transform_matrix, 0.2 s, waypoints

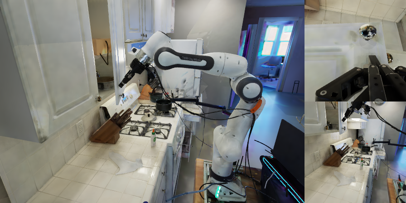R 579 60 558, 65 16 -75, -25 97 -1, 0. Camera 174 876 816, 25 -90 -37, -96 -27 0
matrix: -0.721 -0.250 0.646 0.579 -0.193 0.968 0.160 0.060 -0.665 -0.009 -0.746 0.558; gripper: 0.000

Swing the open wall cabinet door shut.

matrix: -0.727 -0.276 0.628 0.632 -0.213 0.961 0.176 0.068 -0.652 -0.006 -0.758 0.564
